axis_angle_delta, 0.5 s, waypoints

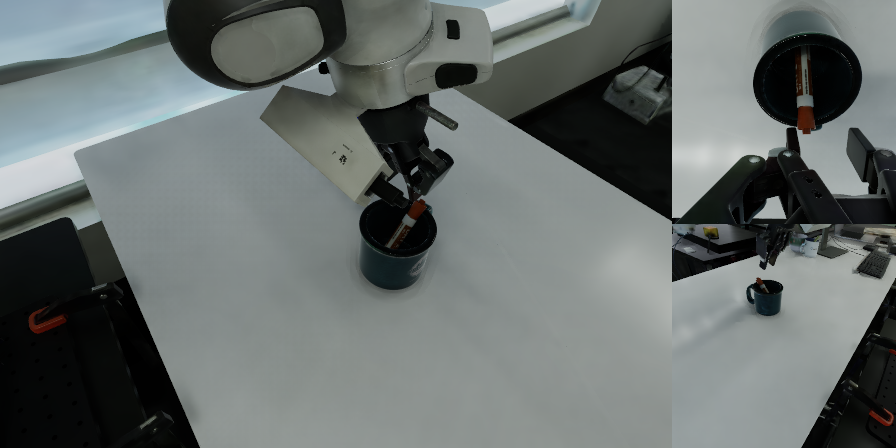R 569 -64 169, 34 2 -94, -7 100 0, 40. Camera 281 -321 516, 39 53 -75, 82 -57 2

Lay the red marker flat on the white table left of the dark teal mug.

position: 1.1 -0.4 -9.2; rotation: 0.04 -0.03 1.00 2.4; gripper: 4.0
